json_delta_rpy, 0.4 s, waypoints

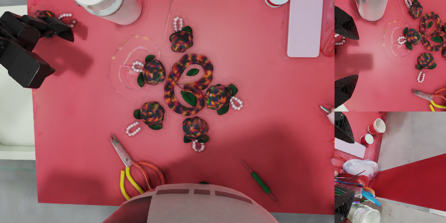R 264 -351 255, 79 18 -59, 23 -97 0, 92. L 286 288 107, -19 -26 -95, -81 58 0, 71. Camera 282 -24 870, -15 12 -98, -1 -99 -12

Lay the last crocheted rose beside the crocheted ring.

{"left": {"position": {"x": 79.1, "y": 76.4, "z": -49.4}, "rotation": {"roll": -3.7, "pitch": 2.9, "yaw": 6.3}}}
